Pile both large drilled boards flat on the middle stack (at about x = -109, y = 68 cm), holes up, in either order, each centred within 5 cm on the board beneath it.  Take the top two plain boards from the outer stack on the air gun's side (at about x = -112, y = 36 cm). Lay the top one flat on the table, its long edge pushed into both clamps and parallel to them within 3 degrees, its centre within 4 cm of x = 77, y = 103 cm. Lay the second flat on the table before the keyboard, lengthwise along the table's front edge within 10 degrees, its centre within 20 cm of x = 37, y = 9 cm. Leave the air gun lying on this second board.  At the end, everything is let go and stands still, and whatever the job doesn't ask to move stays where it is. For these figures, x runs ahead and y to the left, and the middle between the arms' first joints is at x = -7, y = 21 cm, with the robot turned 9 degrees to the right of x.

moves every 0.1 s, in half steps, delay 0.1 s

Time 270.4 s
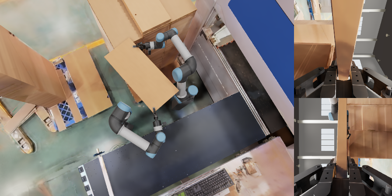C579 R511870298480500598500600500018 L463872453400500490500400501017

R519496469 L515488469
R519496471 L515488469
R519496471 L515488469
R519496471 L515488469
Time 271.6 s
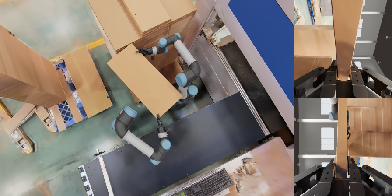C579 R521869282478500598500600500018 L469872437401500488499400501017

R517502475 L512496472
R517504475 L511498474
R517506475 L512502472500500500490
R519508471498498499490 L512504470
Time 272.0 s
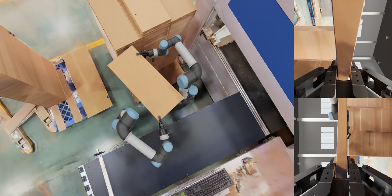C579 R523870278478501597500600500018 L471872433401500488499400501017

R519508471 L512506470
R519508471 L512506470
R519510471 L513506469502498501490
R519510471 L512506470
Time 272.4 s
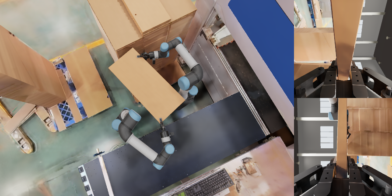C579 R527871273477501597501600499018 L473875427401501487499400502017

R516508476 L511504474
R516510478 L510506476
R516512478498498499490 L510508476500500500490
R517514475 L510512472
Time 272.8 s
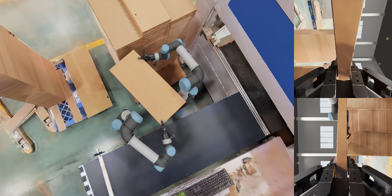C579 R529873268476502597501600499018 L475877422401501487499400502017

R517514475 L510512472
R517514475 L510514472502498501490
R519514475 L510514472
R519514475498498499490 L510514472
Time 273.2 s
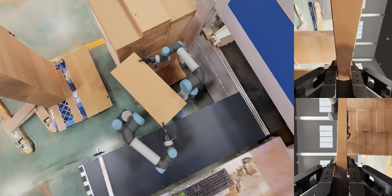C579 R532875265476502597501600498018 L476880418401501486498400503017

R516512478 L508510475500500500490
R513514479 L507512477
R512516481 L507516479
R515520480 L507520477499498502490
